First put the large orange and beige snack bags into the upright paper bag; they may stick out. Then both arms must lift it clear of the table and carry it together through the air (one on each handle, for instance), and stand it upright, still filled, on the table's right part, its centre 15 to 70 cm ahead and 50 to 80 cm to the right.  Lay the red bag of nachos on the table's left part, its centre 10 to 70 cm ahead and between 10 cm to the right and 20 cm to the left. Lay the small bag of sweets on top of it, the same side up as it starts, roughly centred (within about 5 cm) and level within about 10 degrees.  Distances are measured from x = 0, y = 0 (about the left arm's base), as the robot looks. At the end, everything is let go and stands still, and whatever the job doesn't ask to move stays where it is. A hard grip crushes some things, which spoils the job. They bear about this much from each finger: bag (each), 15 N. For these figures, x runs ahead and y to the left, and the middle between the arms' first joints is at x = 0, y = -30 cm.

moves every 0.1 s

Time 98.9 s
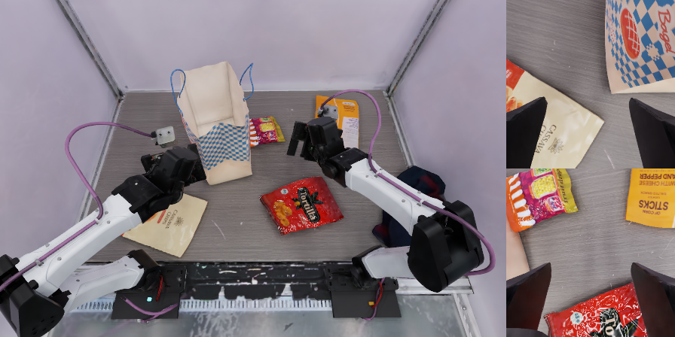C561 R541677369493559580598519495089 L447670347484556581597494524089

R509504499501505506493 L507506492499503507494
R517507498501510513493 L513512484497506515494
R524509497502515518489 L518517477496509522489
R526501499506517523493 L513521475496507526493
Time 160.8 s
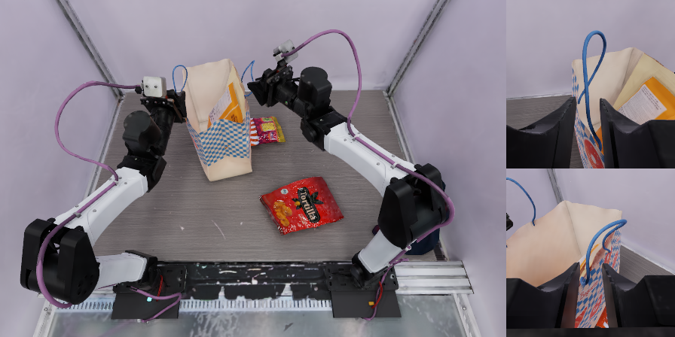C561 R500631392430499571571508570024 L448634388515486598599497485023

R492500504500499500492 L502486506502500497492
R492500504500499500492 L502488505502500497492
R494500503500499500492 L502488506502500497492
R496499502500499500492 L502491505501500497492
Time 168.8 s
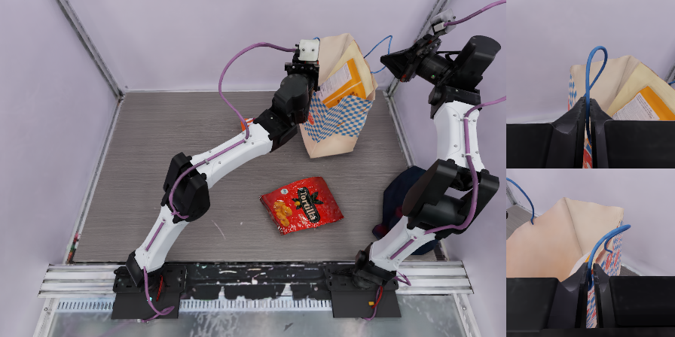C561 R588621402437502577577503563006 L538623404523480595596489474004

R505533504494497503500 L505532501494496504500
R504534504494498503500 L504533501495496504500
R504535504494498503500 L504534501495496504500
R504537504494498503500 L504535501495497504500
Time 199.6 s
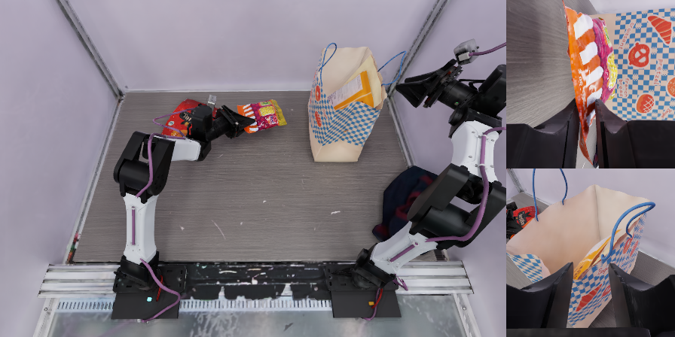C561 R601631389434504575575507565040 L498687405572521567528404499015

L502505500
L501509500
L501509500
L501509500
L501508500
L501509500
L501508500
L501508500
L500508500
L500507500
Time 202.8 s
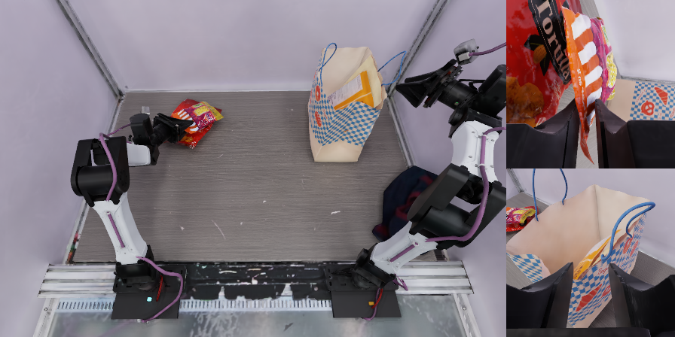C561 R601631389434504575575507565040 L440695409541532586530407520015

L476491498502490505500
L482494498502489505500
L486497498501487505500
L489497498502488504500
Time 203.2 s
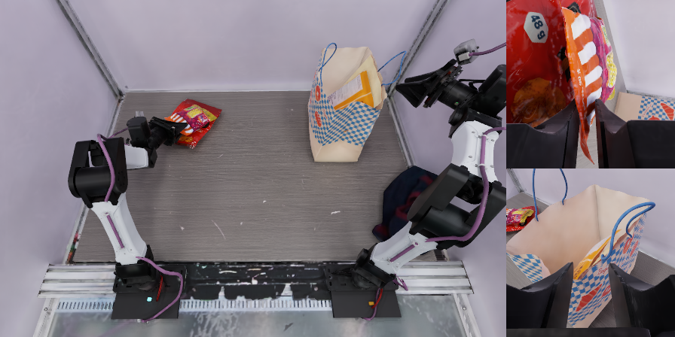C561 R601631389434504575575507565040 L435698409531536588531409527015

L491494500503491504500
L495491501505495502500
L497494500504497502500
L499497499504498501500
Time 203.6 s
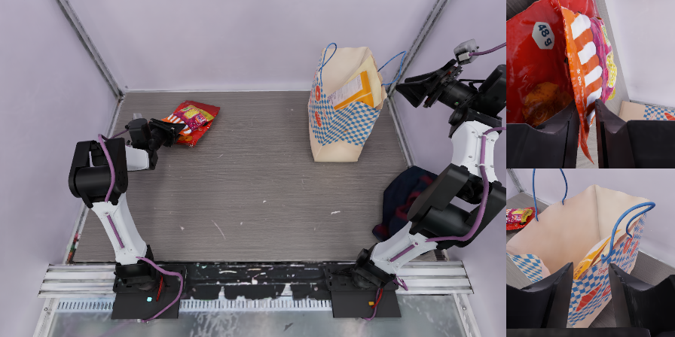C561 R601631389434504575575507565040 L433699410525536590531409528015

L499500498503499501500
L500503498503499500500
L501504498
L500504498
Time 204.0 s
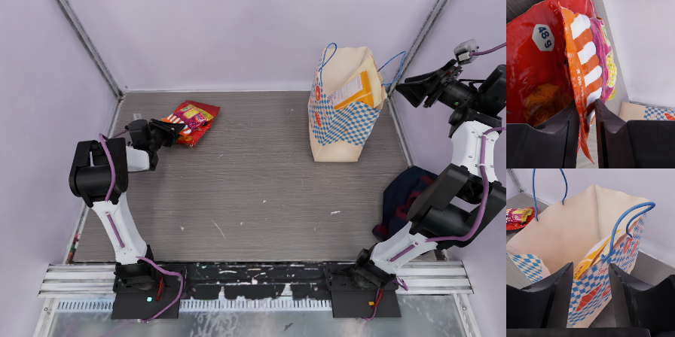C561 R601631389434504575575507565040 L432699410525535591532409526015

L500503498
L501502497
L501502497
L500502497
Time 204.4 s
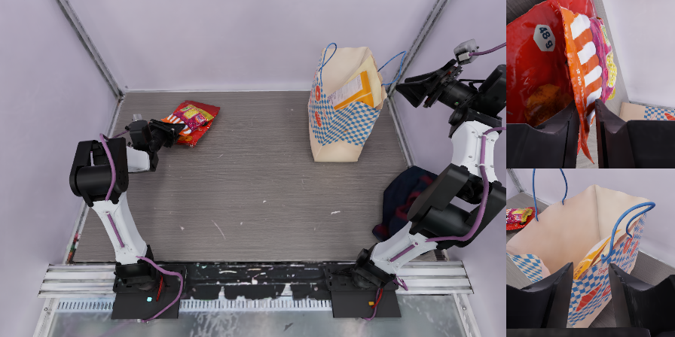C561 R601631389434504575575507565040 L432699410524534591532409525015

L501502498
L501501499
hold
hold
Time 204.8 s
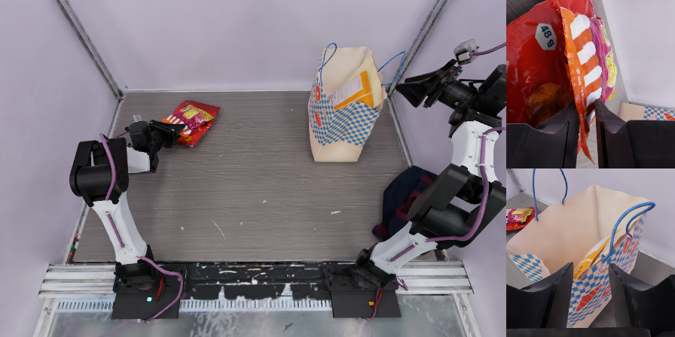C561 R601631389434504575575507565040 L432699409524533591531408525015

hold
L501501499500500500514
hold
L500501499500500500511
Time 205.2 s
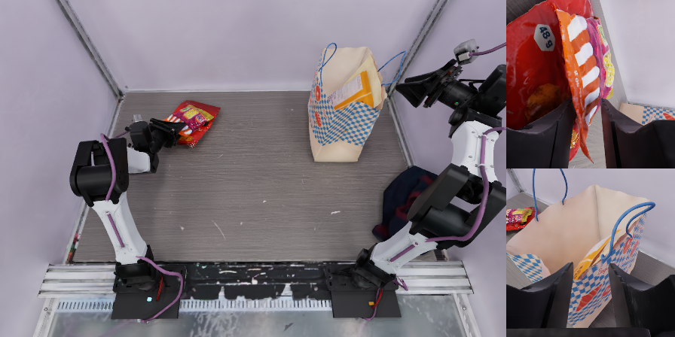C561 R601631389434504575575507565040 L433699409524532592531408524028

L500503498
L499503497
L499502497
L498501492
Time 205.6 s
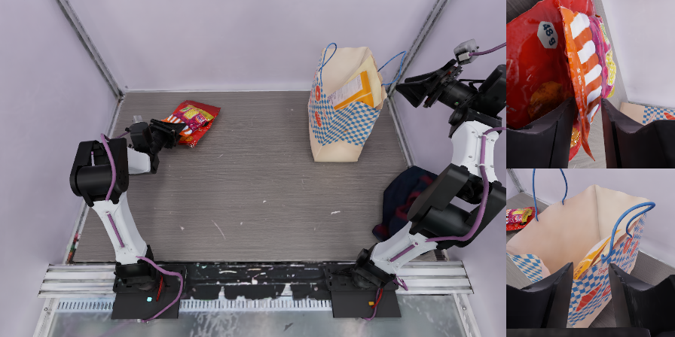C561 R601631389434504575575508565040 L433699409524533591531408525028

L496499488
L494497480
L492494476
L492488470
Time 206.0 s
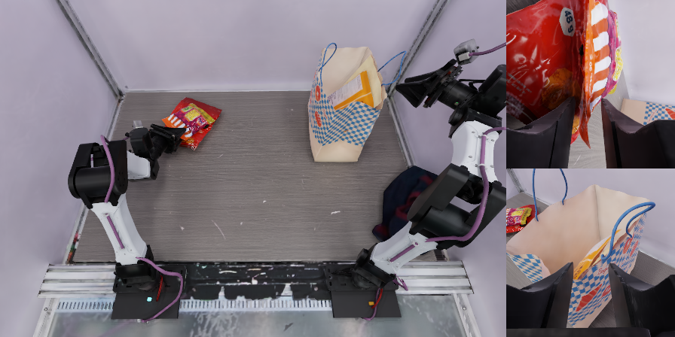C561 R601631389434504575575508565040 L433701404524533591531408525028

L490486471
L489485474
L490475475
L490468473501502502500
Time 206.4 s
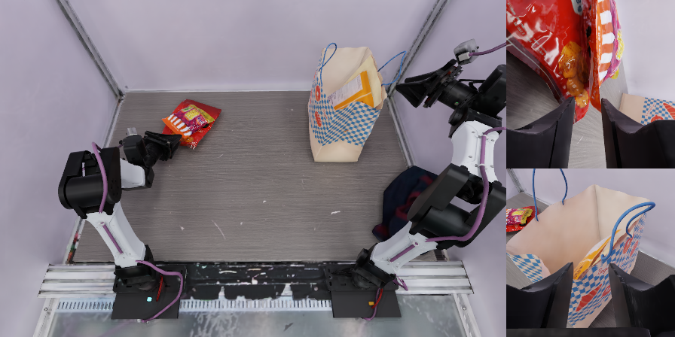C561 R601631389434504575575508565040 L430698395523534591529408527028

L493472479501502502500
L495479488501503503500
L498494494499503502500
L499505494497503502500
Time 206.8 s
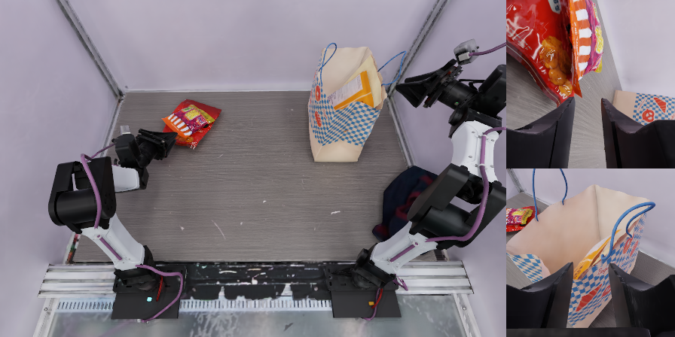C561 R601631389434504575575508565040 L429691392524531592530408524028

L498504495497502502500
L497503496498502502500
L498502496
L498499498
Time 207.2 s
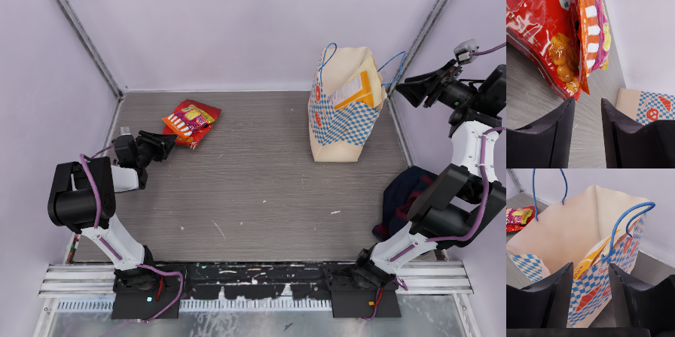C561 R601631389434504575575508565040 L429693391524534591531409526028

L500497499
L500495500
L500494501
L500495501
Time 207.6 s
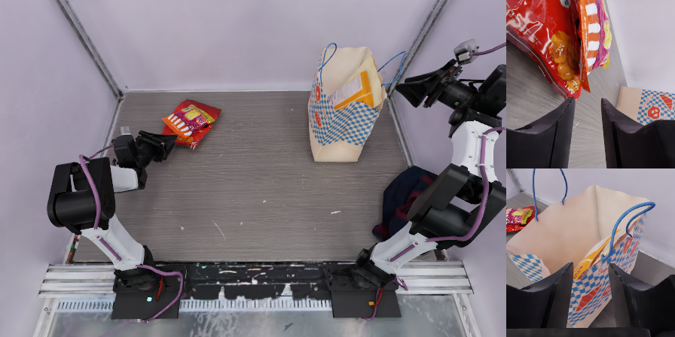C561 R601631389434504575575508565040 L429693391525534591532409526028

L500497501
L500498501
hold
hold
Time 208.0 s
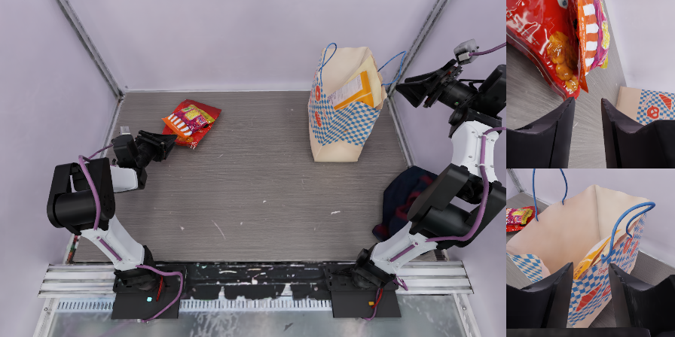C561 R601631389434504575575508565040 L429692391525534591532409525028

hold
hold
hold
hold
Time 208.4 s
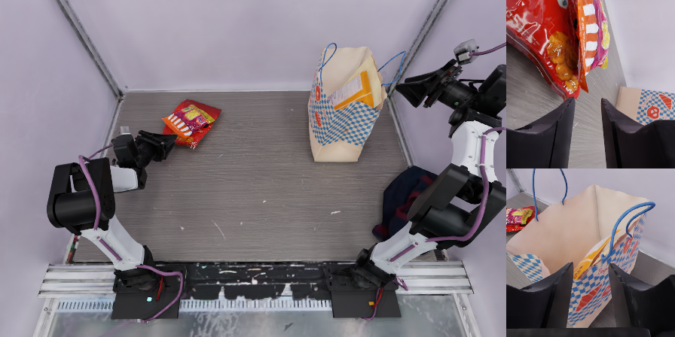C561 R601631389434504575575508565040 L429692391525534591532409525028

hold
hold
hold
hold
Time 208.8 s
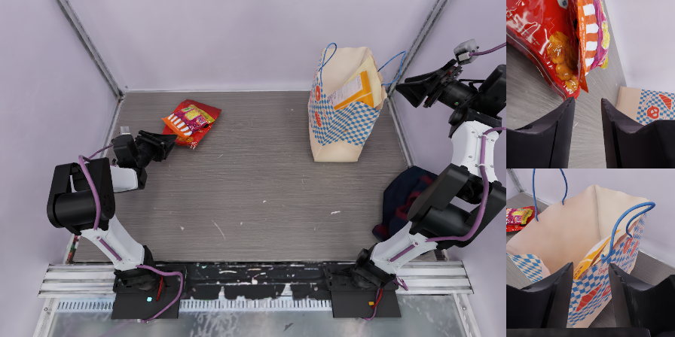C561 R601631389434504575575508565040 L429692391525534591532409525028

done
